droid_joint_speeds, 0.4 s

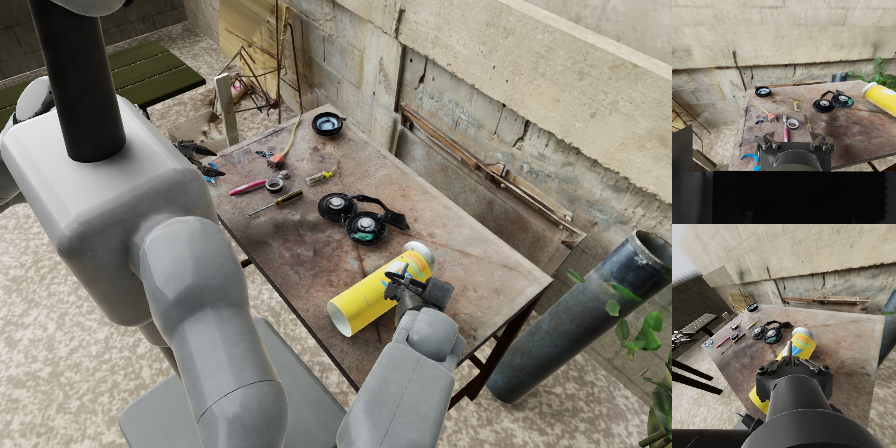R joints 19 -15 -80 121 81 -17 -20, 383 -261 144, 52 59 -62, 53 -79 -31, 11. L joints 117 -69 -72 -136 -24 33 32, 295 328 134, 78 -23 -58, -28 -96 0, 89. Camera -75 -571 926, 44 50 -75, 75 -66 0

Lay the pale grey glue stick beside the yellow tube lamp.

[0.11, -0.02, -0.26, 0.08, 0.52, 0.00, 0.60, 1.00, 0.00, 0.00, 0.00, 0.00, 0.00, 0.00, 0.00, 0.00]
